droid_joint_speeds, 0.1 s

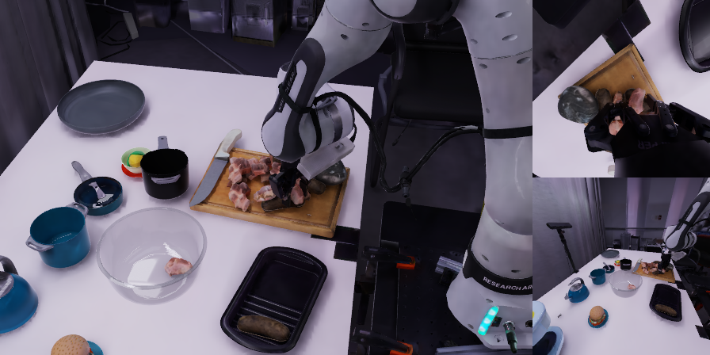R joints -21 25 -9 -140 16 165 -8, 390 -257 55, -1 0 -100, 60 80 0, 51. Camera 260 712 970, 15 -74 -66, -98 -20 0

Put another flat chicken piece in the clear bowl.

[0.01, -0.02, -0.02, -0.01, 0.02, 0.01, -0.04, 0.89]
